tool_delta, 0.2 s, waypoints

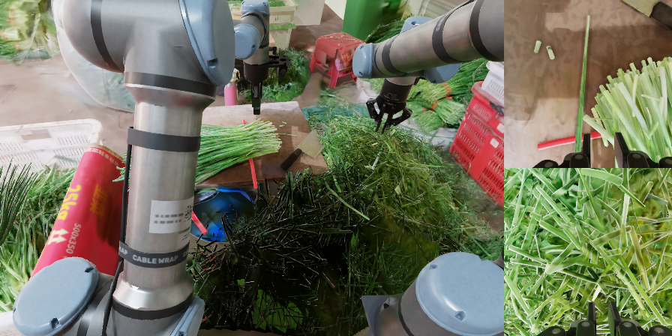R 413 562 764, 0 100 -1, 83 0 -56, 15. L 20 543 845, 3 100 0, -7 0 -100, 25. Camera 658, 0 69 72, 100 0 0

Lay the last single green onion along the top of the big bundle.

R500500500500500500499 L590481526500497513499
